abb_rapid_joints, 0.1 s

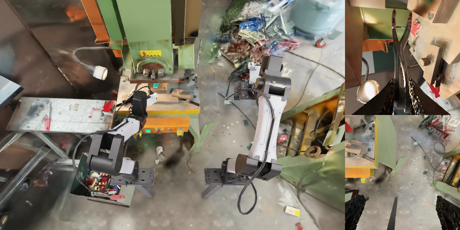R joints -13 76 100 -83 -5 -12, 276 -279 321, 52 -2 -86, -1 -100 2, 94. L joints -13 79 33 21 -30 77, 393 227 151, 88 30 -37, -35 -13 -93, 20. Camera -191 16 984, 48 2 -88, 0 -100 -2
T_ROB_R: MoveAbsJ [-13.3,75.8,99.9,-83.2,-5.1,-12.3], vmax, fine, tool0;
T_ROB_R: g_MoveTo 94.0;
T_ROB_L: MoveAbsJ [-12.5,78.6,33.1,20.8,-29.5,77.1], vmax, fine, tool0;
T_ROB_L: g_MoveTo 20.0;

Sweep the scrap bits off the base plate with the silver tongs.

T_ROB_L: MoveAbsJ [-12.7,83.8,30.0,23.7,-31.4,79.2], vmax, fine, tool0;
T_ROB_L: g_MoveTo 0.0;
